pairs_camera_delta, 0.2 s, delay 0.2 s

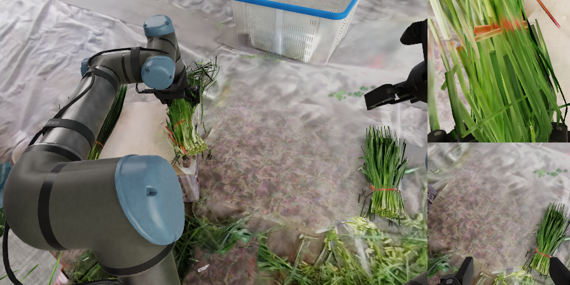R 377 -86 565, 6 14 99, 99 -16 -4, 88. L -104 -115 912, 11 60 79, -99 0 13, 65. Camera 1046, -11 -59 -80

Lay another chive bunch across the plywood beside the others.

L: position x=-119 y=+12 z=+20 rotation rx=+0.3 ry=-0.1 rz=-0.7 grip=-40
